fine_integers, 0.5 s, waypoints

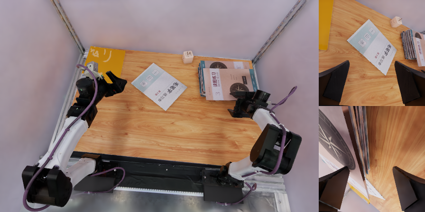R 398 -372 73, 61 2 -79, -79 -3 -61, 84. L 369 233 234, 91 -26 -34, -4 -84 54, 84. Camera -42 17 921, 41 1 -91, 7 -100 2
39759,-37227,7313,-18673,18059,-6179,8440,36906,23271,23389,21943,3721,14164,8440

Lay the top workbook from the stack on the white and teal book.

37639,-36763,11026,-18923,18010,-5820,7811,40314,18869,27106,19923,3650,12966,8440
